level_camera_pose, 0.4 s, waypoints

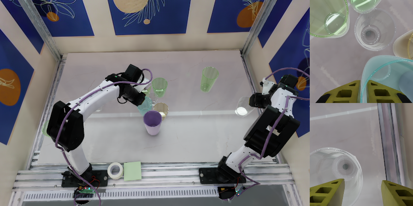R 485 844 499, 3 91 42, 99 4 -15, 41. L -87 830 516, 26 92 28, 77 -3 -63, 5. Camera 948, -1 86 51, 100 2 0
R621711375503591542599504485041 L478707379526592528577497437005

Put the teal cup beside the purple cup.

R621716376502592539598505483041 L478713379524594524577496437000
